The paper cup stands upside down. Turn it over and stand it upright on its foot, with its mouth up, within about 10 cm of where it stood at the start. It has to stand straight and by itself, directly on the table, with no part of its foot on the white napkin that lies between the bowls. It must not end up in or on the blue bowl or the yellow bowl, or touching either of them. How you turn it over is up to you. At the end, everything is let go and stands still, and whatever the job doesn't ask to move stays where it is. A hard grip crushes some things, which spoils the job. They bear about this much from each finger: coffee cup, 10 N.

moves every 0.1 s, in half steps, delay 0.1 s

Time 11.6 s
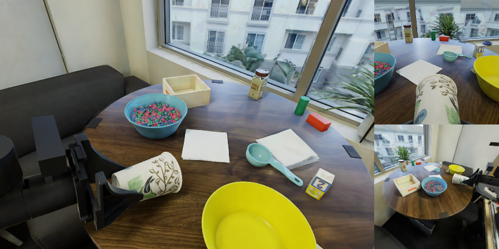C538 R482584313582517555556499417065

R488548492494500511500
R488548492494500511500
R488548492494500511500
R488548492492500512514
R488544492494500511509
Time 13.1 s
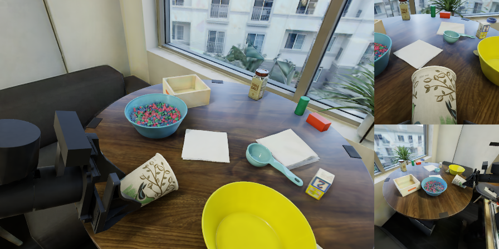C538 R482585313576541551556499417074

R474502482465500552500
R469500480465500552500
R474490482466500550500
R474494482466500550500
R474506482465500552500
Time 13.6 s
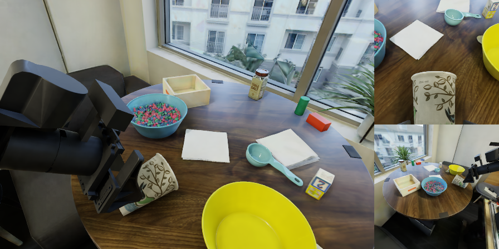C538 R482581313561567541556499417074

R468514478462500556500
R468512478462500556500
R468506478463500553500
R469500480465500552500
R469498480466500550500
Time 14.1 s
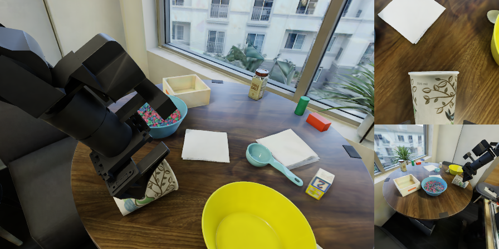C538 R482581312538589525557499418074

R471498481466500550500
R470496479466500550500
R470496479470500544500
R468494478476500537500
R465492477482500526500
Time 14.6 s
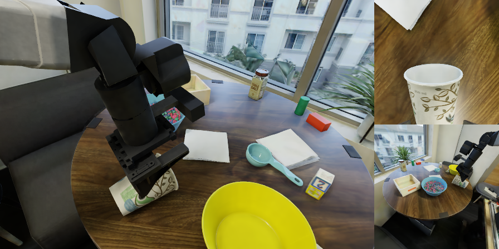C538 R482582313514599509557500418074

R473490480489500517500
R482490488495500509500
R494490496
R501492502
R503492503
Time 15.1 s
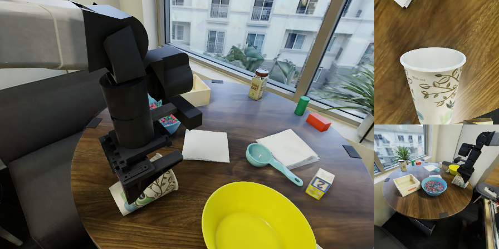C538 R478582310506600504557500418074

R506492504
R505494502
R503498503
hold
hold
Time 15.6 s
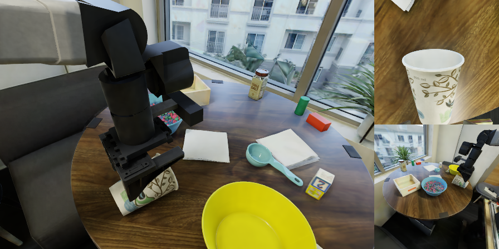C538 R478580310507600505557500418074

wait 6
R501524504496498506500
R504550509492498512500
R502564510489498515500
R496564506489496515500
R489540500494496511500
R494516500
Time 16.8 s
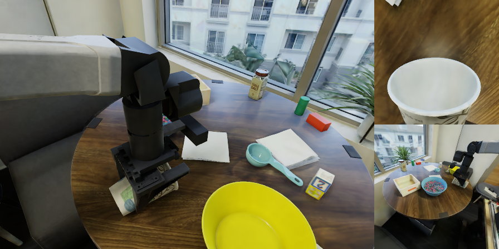C538 R479593312499600499557500418074

hold
R498496501
R496496501
R496496500
R496496500
R496496500500498500495
R496496500500498500495
R496496500500498500495
R496496500500498500495
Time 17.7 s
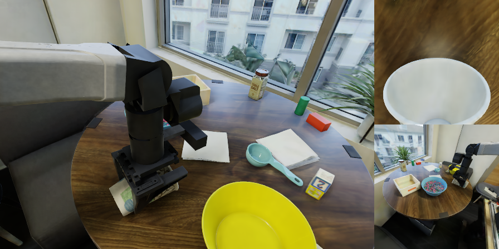C538 R479593312499600499557500418069

R497496499500498500495
R497496499500498500495
R500468500505500491508
R501440502512500482500
R509420505520500469500
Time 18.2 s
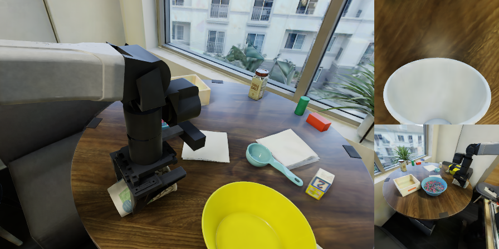C538 R476593310497600498558500418068

R529402519531500453500
R546398529539500442500
R554408535542502438500
R559424535541502439500
R560436537541502441500
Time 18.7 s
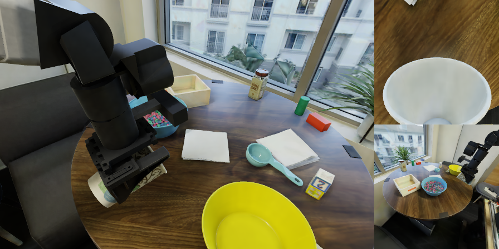C538 R474579309519597513558500418068

R562442538541502441500
R564440537541502439500
R567438538542502438500
R567438538544502436500
R566442536544502436500
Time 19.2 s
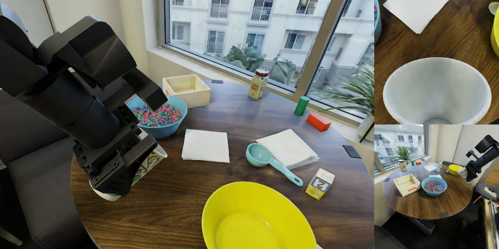C538 R477576311542586529558499418068

R566446536544502436500
R568448536545502435500
R568448536545502435500
R565450535545502435500
R563448535547502432500
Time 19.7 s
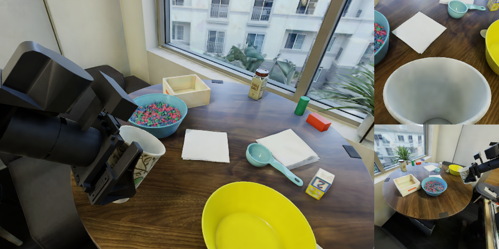C538 R479581313562566543558499418068

R561450534548502432500
R557450531548502432500
R557454531550502429500
R555468530548502432500
R546488523537502447500
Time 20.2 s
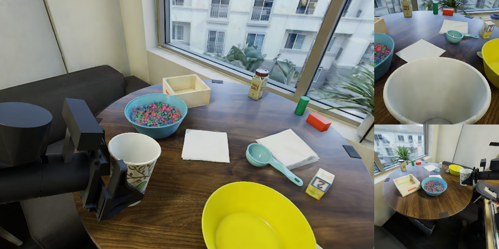C538 R483587315577535554558499418068

R539484517528502461500
R539466517524502467500
R534466515518502476500
R525484509514502482500
R519496505510502487500
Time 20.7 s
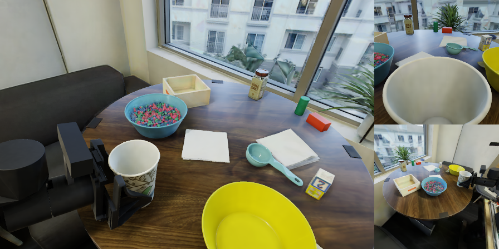C538 R485590317580520556557499418068

R517502504509502490500
R516504502508502493500
R518498502508502493500
R516500502508502493500
R516504502506502493500
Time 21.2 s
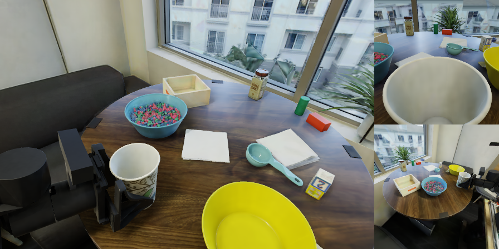C538 R486592317581518557558499418068

R515508500505504496500
R513508499
R513508499
R514508497
R514508497
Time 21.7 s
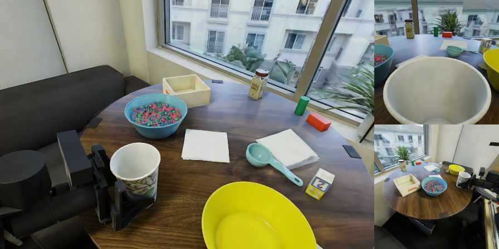C538 R486592317581516557558499418068

R514508497
R514508497
R512508497
R510508498
R508508499
R506508498
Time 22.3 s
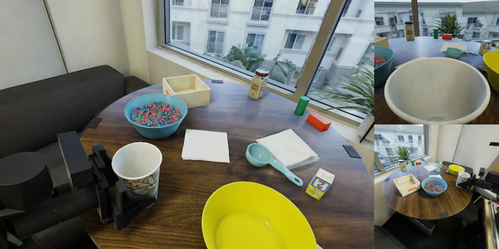C538 R487592318581513557558499418068

R503508497
R502508495
R502508495
R500508496
R500508496
R500508494
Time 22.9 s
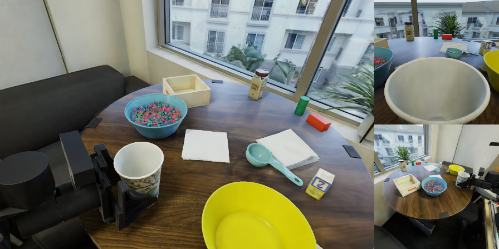C538 R487592318581514557557500418068

R500508496
R500508496
R500508496
R498508494
R498508494
R498508494
R499506496
R499506496
R499506496
R499506496498500501514
R499506496498500501506
R499506496
R500482506505498491500
R503468512508496488500
R503468512508496488500
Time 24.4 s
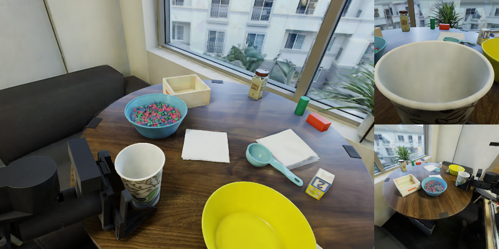C538 R487597316581520554556500417074

R488468503505496491500
R476466494504496494500
R456456481498496501500
R441446470497496508500
R459450482498496505500
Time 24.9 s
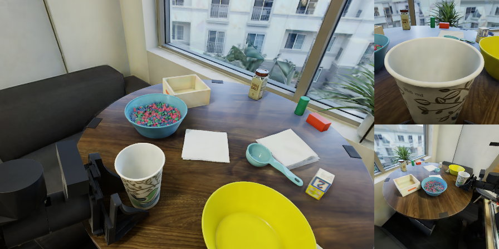C538 R481595312581523554556499417074

R461444483495496509500
R455450479491496514500
R446438472486496520500
R447424474486496520500
R459446482487496522500
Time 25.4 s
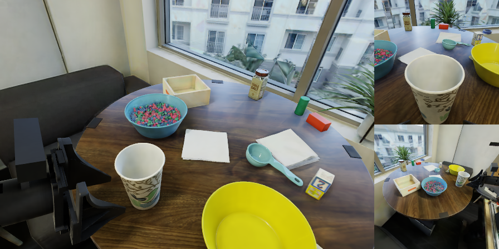C538 R474580307580528553556499417074

R470468488487496522500
R481488497489496517500
R485494500494496511500
R493486503
R499472509
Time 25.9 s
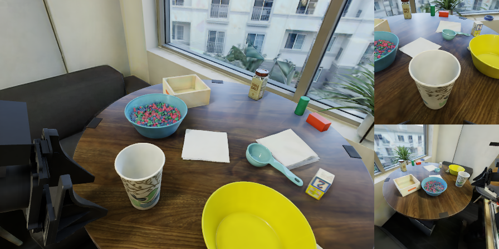C538 R469581304576542550556499417074

R505462513506496493500
R505458513506496493500
R508460514507496491500
R507468512506498493500
R503486507
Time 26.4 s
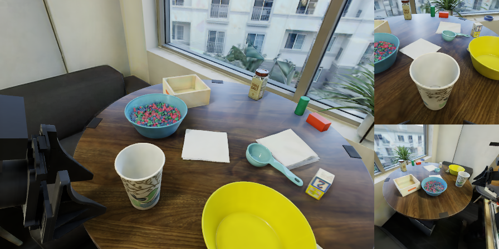C538 R470577304576539551556499417074

R500496504
hold
R500500504
hold
hold
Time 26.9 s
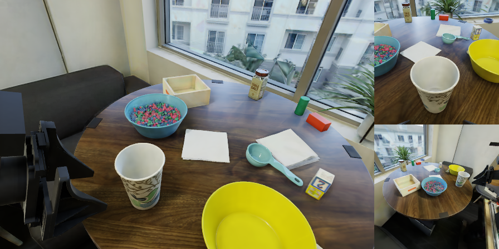C538 R470576305577539551556499417074

hold
hold
hold
hold
hold
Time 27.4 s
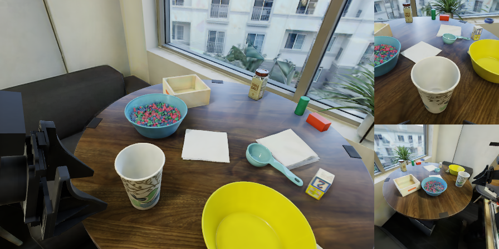C538 R470576305576539552556499417074

hold
hold
hold
hold
hold
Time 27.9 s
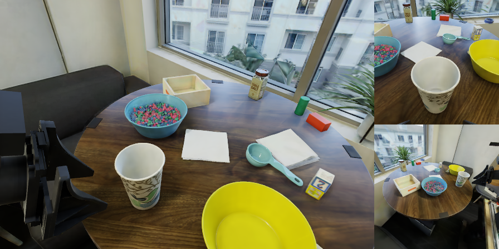C538 R470576305576539552556499417074

done
